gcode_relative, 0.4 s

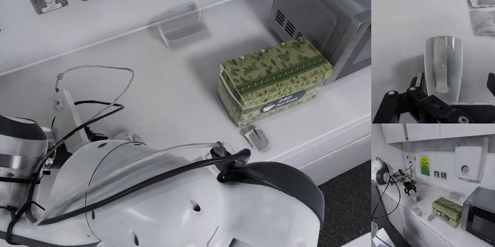R 548 260 75, 1 -68 -74, -100 -5 3, 88. Camera 178 233 785, 46 -20 -86, -40 -92 0

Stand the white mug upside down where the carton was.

G91 G1 X-0.3 Y7.0 Z-4.8 A-9.7 B-0.5 C-0.1 S88.2
